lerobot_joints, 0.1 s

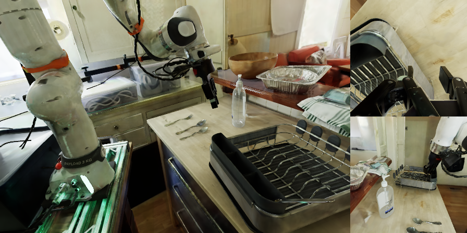R joints 12 -8 5 -144 -28 142 60, 476 100 228, 21 -24 -95, 39 91 -14, 43. Camera 284 -546 509, 5 90 -43, 99 -11 -11
{"j1.pos": 12.1, "j2.pos": -7.9, "j3.pos": 5.1, "j4.pos": -144.1, "j5.pos": -28.1, "j6.pos": 141.9, "j7.pos": 60.2, "grip.pos": 48}

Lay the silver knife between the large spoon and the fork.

{"j1.pos": 8.2, "j2.pos": -10.9, "j3.pos": 3.4, "j4.pos": -148.3, "j5.pos": -33.7, "j6.pos": 144.5, "j7.pos": 65.0, "grip.pos": 48}
